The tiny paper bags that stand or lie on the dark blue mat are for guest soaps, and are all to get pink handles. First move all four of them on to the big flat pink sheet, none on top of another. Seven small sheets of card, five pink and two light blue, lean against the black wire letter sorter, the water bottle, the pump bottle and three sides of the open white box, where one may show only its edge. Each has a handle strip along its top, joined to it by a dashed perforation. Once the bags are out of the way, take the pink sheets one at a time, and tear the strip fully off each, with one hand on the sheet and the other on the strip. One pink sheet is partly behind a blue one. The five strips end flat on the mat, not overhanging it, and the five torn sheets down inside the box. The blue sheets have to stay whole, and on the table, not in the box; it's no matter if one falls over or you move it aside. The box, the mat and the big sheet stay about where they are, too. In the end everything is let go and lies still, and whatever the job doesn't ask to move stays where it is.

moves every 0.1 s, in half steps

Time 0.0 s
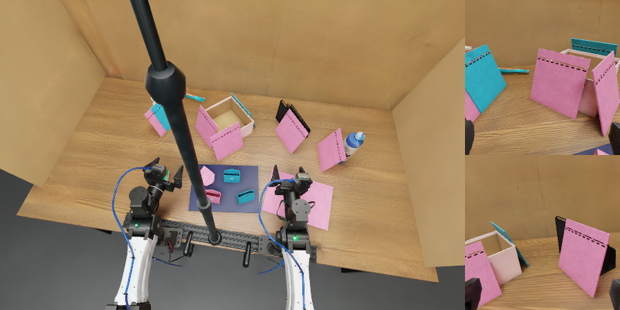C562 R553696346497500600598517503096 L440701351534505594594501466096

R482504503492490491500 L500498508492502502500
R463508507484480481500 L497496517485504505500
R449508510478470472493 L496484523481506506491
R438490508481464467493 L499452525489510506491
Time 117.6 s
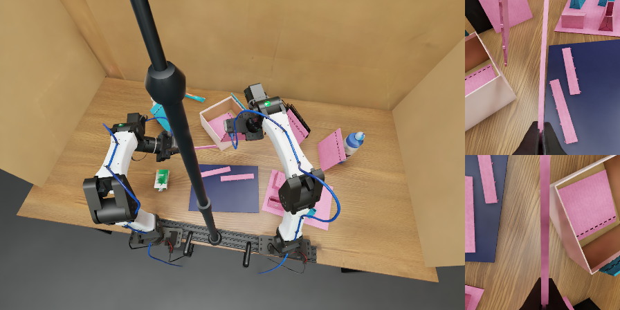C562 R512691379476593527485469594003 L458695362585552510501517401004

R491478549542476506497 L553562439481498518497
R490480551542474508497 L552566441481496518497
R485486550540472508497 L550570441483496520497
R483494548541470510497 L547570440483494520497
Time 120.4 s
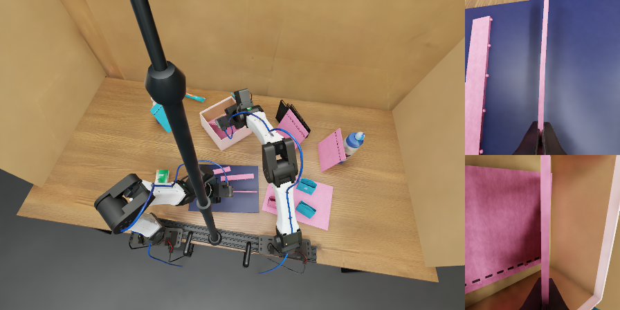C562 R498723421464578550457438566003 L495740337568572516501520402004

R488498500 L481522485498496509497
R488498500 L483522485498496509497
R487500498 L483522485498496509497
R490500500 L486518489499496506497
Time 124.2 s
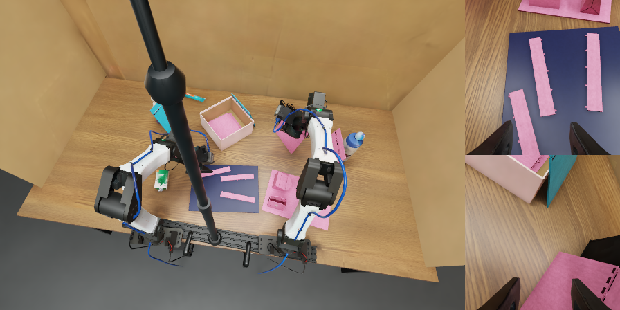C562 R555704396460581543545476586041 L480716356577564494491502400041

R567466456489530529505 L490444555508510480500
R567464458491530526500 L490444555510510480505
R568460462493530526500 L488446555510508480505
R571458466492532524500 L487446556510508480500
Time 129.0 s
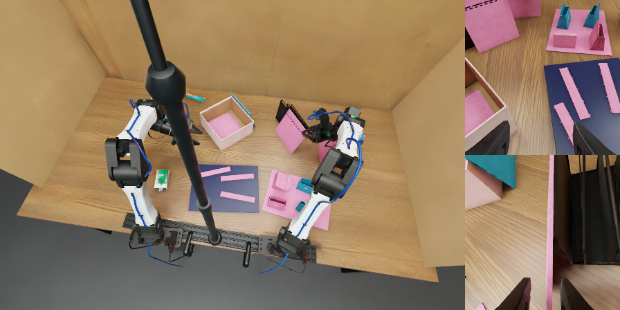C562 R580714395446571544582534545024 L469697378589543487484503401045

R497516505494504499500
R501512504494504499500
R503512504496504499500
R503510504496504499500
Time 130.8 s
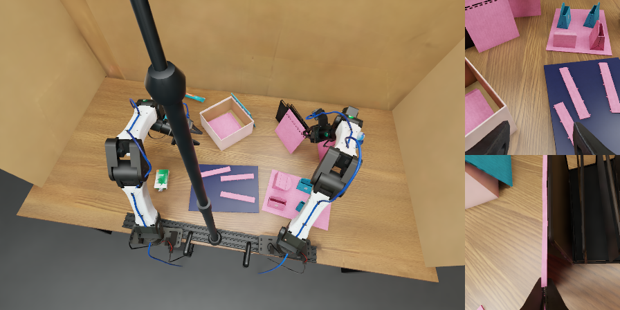C562 R580716395447572544583536543003 L469697378589544487484503401045

R456428507516488491498
R441410501520480490498
R442396493524474489498
R444406474525466491498
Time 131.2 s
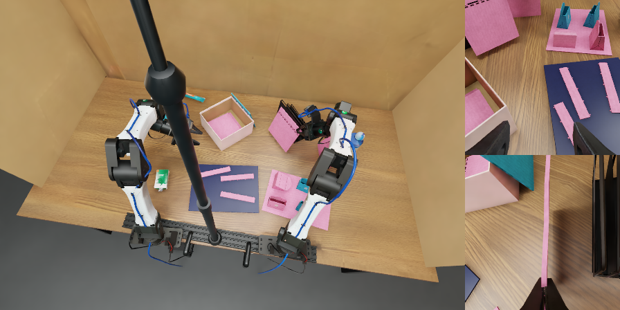C562 R571710394444573539579533552003 L469697378589544487484503401045

R446418462527456493498
R439432451533452500498
R437440451539450502498
R428448445541450510498
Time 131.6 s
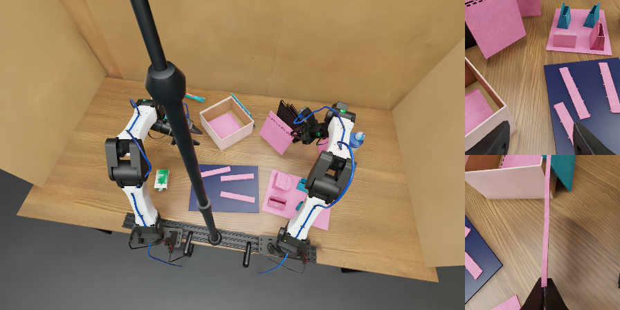C562 R562706386435569531566530569003 L469697378589544487484503401045

R421458442540450517498
R418464447543452520498 L510504498
R415464452545454524498 L520510498
R411462454546458526498 L529512492
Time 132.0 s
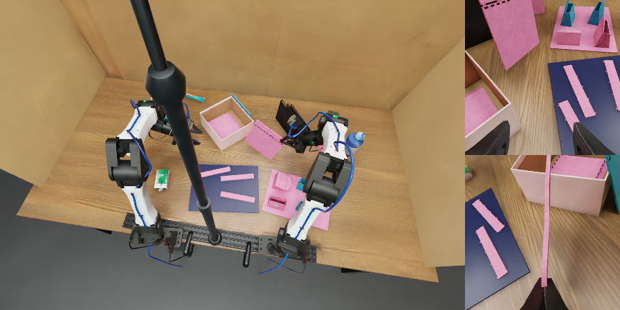C562 R550706378422559523544526586003 L469699379589544489485505401045

R410460459548460525498 L536508487
R437458472538472519498 L531500484494502499500
R445460478538476517498 L529494482
R449464478536480517498 L527490484
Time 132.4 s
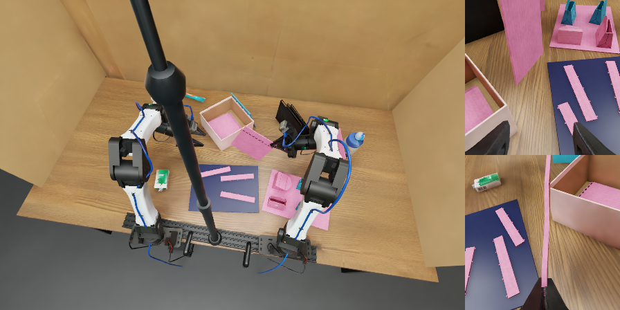C562 R539705373414548517528517594003 L473703379589544488486502401045

R446470476534480518498 L529490484
R462468485529486515498 L525484483
R469466490529490513498 L522484486
R470468492527492511498 L522484486
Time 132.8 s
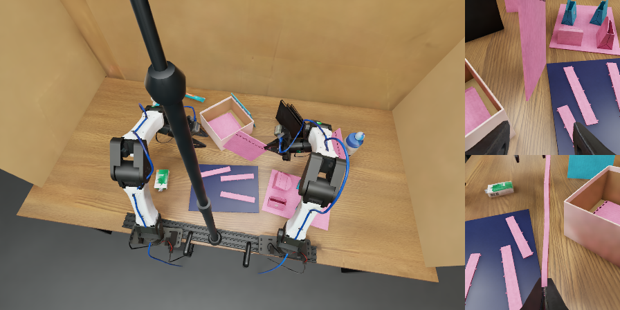C562 R533706370410542514520510597003 L475704379589544488486501401045

R469468488523492512498 L522484486
R473468489520492510498 L522484486
R478468490520494510498 L520484486504504497500
R478470492520494510498 L520484486504504497500
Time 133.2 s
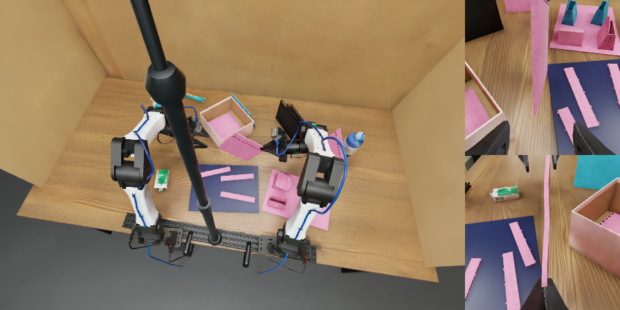C562 R529706369408538512515506599003 L476705379589544488486501401045

R478470490520494510498 L520482486504504497500
R478470492520496510498 L520482486504504497500
R484470493518498509498 L518480486504504497500
R491468494514498507498 L516480487504504497500
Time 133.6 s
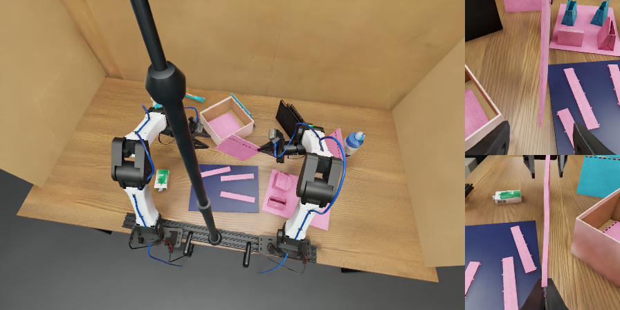C562 R527706368407535511513503599003 L477705379589544488486500401045

R495468495513500506498 L514480487505504497500
R495470497513500504498 L514480487505504497500
R495470497511500504498 L513480485505504497500
R495470497511500504498 L510482490
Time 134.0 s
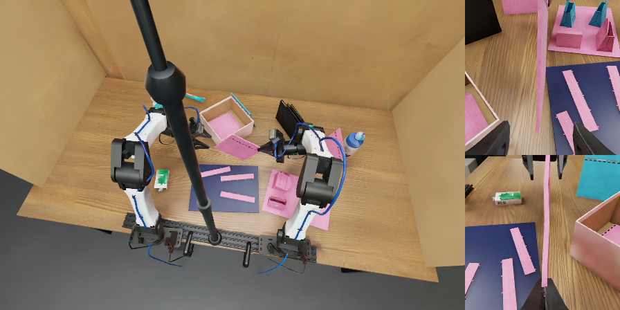C562 R527704368407535512513501599003 L478703377589544487485502401045

R495476497509500504498 L505488495
R497486496 L504496497
R498496498
hold
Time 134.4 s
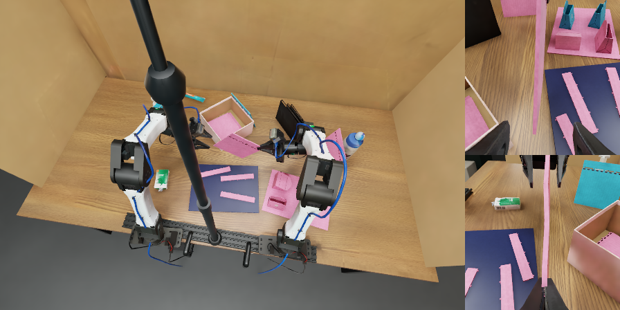C562 R526702368406533513513498599003 L479703377589544487484503401045

hold
hold
hold
L521508502500504502500
L542518504502506502500
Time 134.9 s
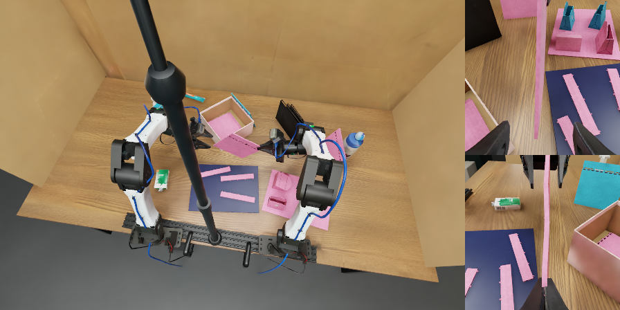C562 R526702368406532513513498599003 L481702377589543487483506402045

L555528499500508502489
L554538495495506503489
L540542494489502504482
L528542497487498507487
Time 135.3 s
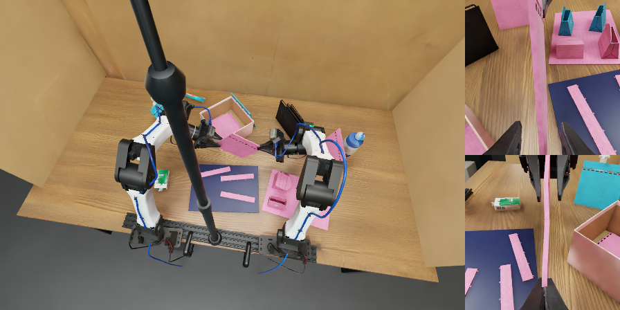C562 R526702368406532513513498599003 L490703377589542485478511403025

L514540499487496507494
L506538501487496507500
L500534502489496506478
L499532504491498508478
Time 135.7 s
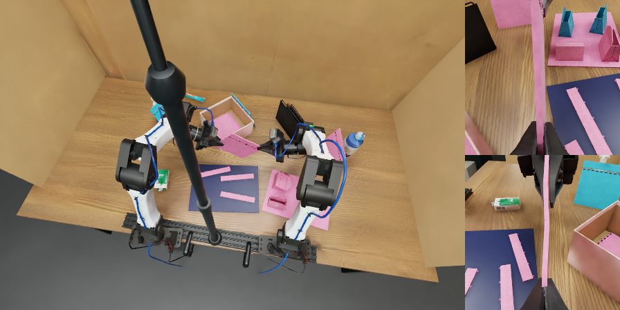C562 R526702368406533513513498599003 L492705376590542485479508403005

L498530502493498507494
L499530504493498507500
R504496499500500498498 L499530504493498507500
R508492498499500496498 L497530505494498509500
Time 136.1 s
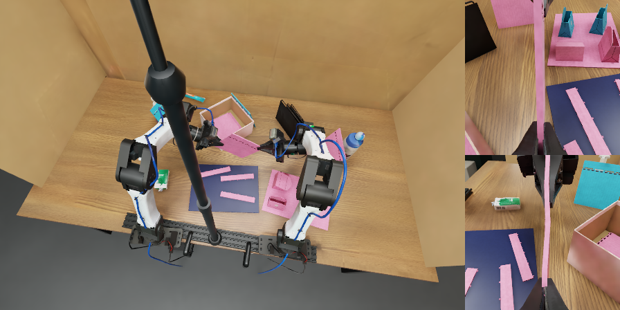C562 R526702368406533513513498599003 L492705376590542484480507402004

R514484499500500492498 L493526504497498515496
R520476500500502488498 L487522507498498523496
R529466504505502483498 L476514511505498534496
R534460506506502478498 L468508523515496546496
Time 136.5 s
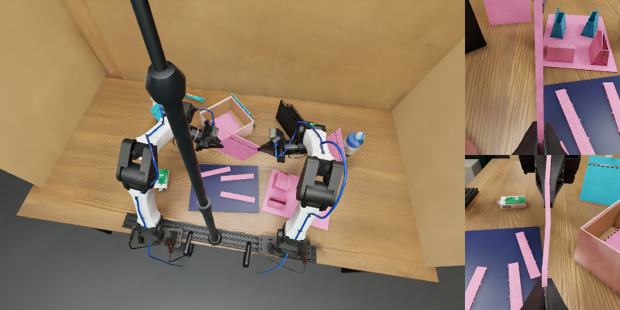C562 R526700366407536510511502599003 L492704374588544480478500402004

R542462506508502476498 L457508531524494559496
R550468504507504474498 L444510536528492568496
R552470506506504480498 L436498537530494568496
R547480503505502483498 L444468536530496559496
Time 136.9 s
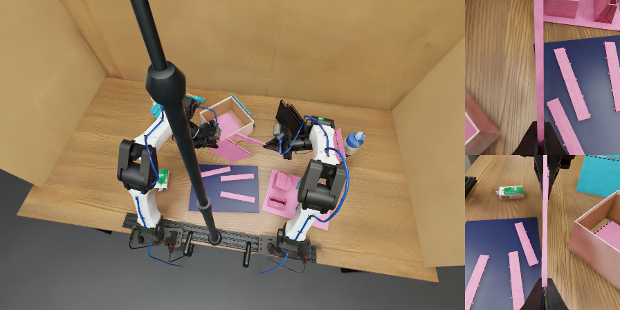C562 R532695366411544511513500599003 L486707375569570484481496402004

R539494502504500487498 L449454532530500551496
R529502504504500489498 L455452529527500544496
R524504506503500493498 L457454529525500536496
R519504504 L470464524521500522496
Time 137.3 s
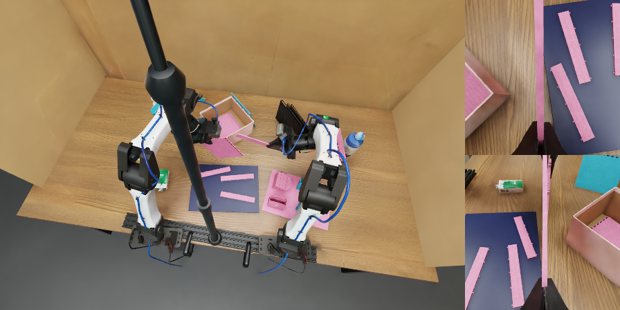C562 R535694365413547512512497599003 L480702377551585489481499402004

R520502506 L476468521518500519496
R518502507 L479466516515502515496
R518504507 L481462516515502513496
R518504507 L481466518514502511496
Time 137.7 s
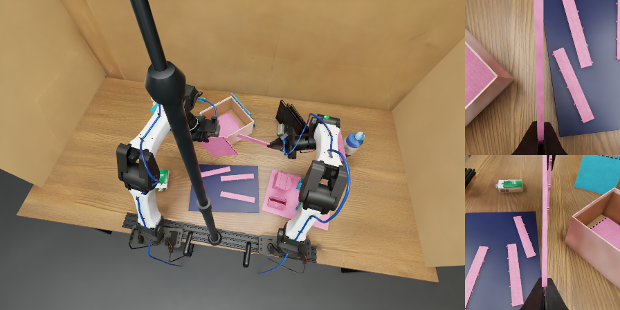C562 R535693365413547512512496599003 L477700377544590492482500402004

R518506507 L483468516513502512496
R513508506 L483470516513502512496
R509510504 L487474515512502510496
R504506501 L491480514509502506496
